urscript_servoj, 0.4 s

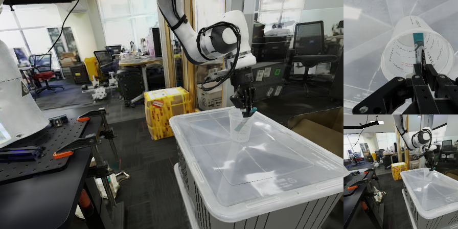R joints 5 58 -5 -85 -18 148 84, 722 -28 107, 11 -24 -97, 93 38 1, 15. Camera 332 -509 380, 19 89 -41, 96 -25 -9
servoj([0.0813, 1.0139, -0.0912, -1.4901, -0.3183, 2.5812, 1.4728])
rq_move(212)

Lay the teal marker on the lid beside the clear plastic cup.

servoj([0.0769, 0.7746, -0.0846, -1.6035, -0.2883, 2.4437, 1.4119])
rq_move(255)
